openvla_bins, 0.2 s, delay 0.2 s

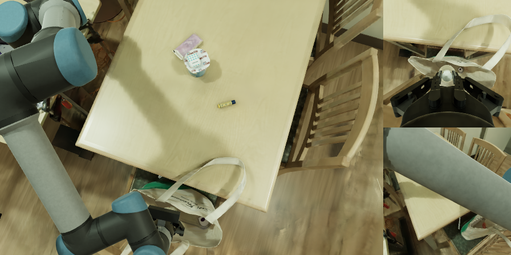R -82 297 970, 6 -5 100, 98 21 -5, 29. Camera 1119, 0 -23 -97

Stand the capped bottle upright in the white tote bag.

128 129 137 128 128 128 0
